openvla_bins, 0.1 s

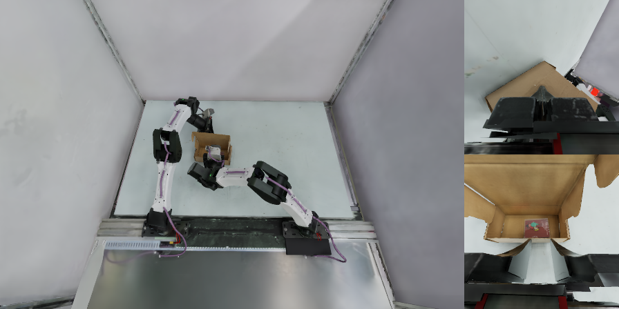R -76 31 1059, 14 -61 78, 99 10 -9, 44. L -91 -80 1094, 71 45 54, 69 -31 -65, 0. Camera 985, -1 -50 -87

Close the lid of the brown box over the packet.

128 128 128 128 127 127 126 123 129 124 128 132 126 0
